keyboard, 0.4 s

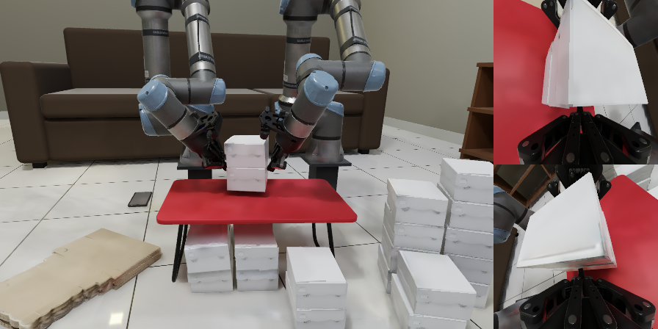R -60 283 930, 58 73 35, -10 50 -86, 0. L 77 279 913, -32 81 50, 9 -50 86, 1. Camera 569, 0 28 96, 100 -1 0

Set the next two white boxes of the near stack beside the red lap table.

R> d2 s6 x1 L> d2 s5 x1
